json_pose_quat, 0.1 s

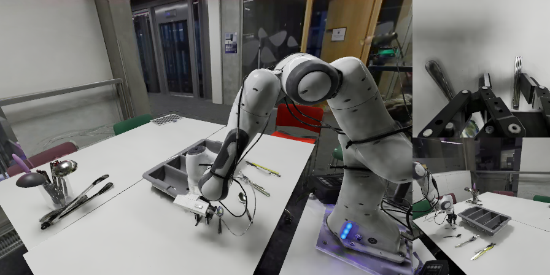R 494 245 11, 0 0 -100, 99 17 0, 42. Camera 74 717 689, 56 -71 -42, -80 -60 -6
{"arm": {"position": [0.494, 0.245, 0.011], "rotation": [0.000, 0.645, 0.764, -0.001], "gripper": 0.042}}

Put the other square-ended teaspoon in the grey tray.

{"arm": {"position": [0.495, 0.244, 0.013], "rotation": [0.001, 0.645, 0.764, -0.001], "gripper": 0.034}}
